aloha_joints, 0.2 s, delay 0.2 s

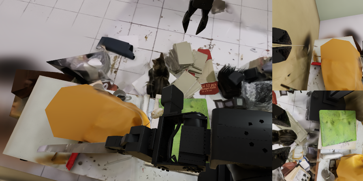R joints 12 -103 14 -64 -48 -43 82, 342 -544 308, 5 48 -87, 99 8 10, 49. L joints 40 162 71 -106 57 75 -29, 564 58 523, 69 6 -72, -73 12 -68, 2. Camera 481 103 1050, 7 -38 -92, -98 -19 0
[0.702, 2.836, 1.247, -1.849, 0.989, 1.315, -0.499, 0.02, 0.202, -1.802, 0.241, -1.111, -0.832, -0.755, 1.433, 0.53]

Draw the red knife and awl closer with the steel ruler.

[0.641, 2.834, 1.243, -1.803, 1.027, 1.294, -0.616, 0.00, 0.203, -1.802, 0.241, -1.111, -0.833, -0.755, 1.433, 0.54]
